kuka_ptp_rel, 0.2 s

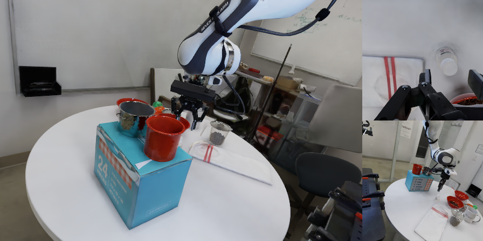R joints 9 53 -17 -92 19 142 45, 675 -68 130, -1 -2 -100, 87 50 -1, 53. Camera 247 500 464, 57 -72 -41, -69 -68 23

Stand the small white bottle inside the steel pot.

PTP_REL {A1 -0.35, A2 0.40, A3 0.08, A4 0.30, A5 0.04, A6 0.11, A7 -0.27}
GRIP(54.0)
